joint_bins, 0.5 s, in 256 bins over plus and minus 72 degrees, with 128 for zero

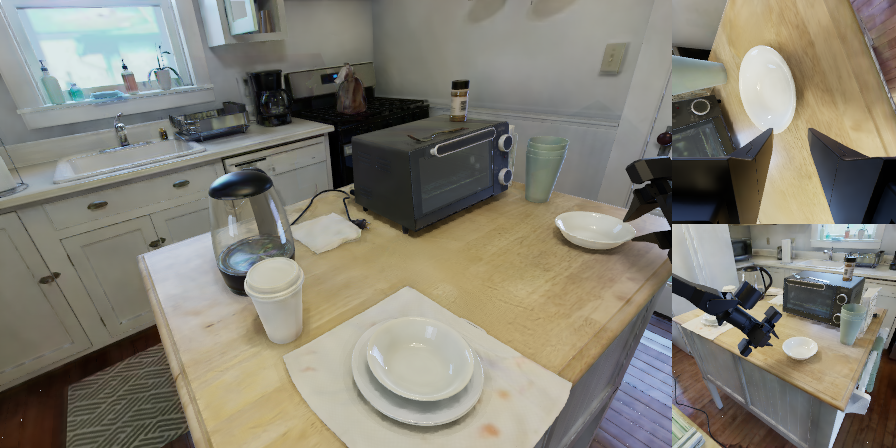R joints -33 105 66 -9 0 90, 401 -257 84, 57 -36 -74, -62 41 -67, 32. Camera 297 462 409, 72 -52 -46, -62 -78 -9

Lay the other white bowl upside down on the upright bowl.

126 134 128 134 127 127 95
